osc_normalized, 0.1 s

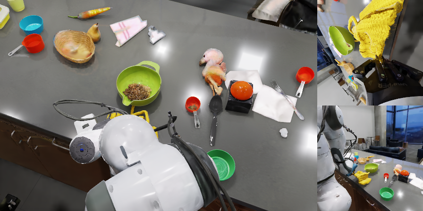R 341 360 84, 54 17 -82, -84 6 -54, 14. Camera -113 -4 1091, 53 19 -83, 33 -94 0

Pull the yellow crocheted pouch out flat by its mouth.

[0.011, 0.068, -0.030, 0.000, 0.000, 0.000, 0.99]
